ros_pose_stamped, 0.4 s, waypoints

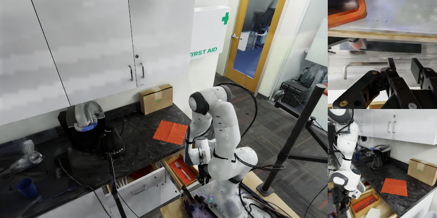R 162 -31 158, -39 6 -92, -3 100 8, 31. Camera -352 551 1360, 71 -36 -61, -46 -89 0
pose: {position: {x: 0.1623, y: -0.0313, z: 0.1583}, orientation: {x: 0.023, y: -0.979, z: -0.035, w: 0.200}}
gripper: {position: 0.0310}

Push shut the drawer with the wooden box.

pose: {position: {x: 0.1888, y: -0.0264, z: 0.1255}, orientation: {x: 0.018, y: -0.982, z: -0.033, w: 0.185}}
gripper: {position: 0.0307}
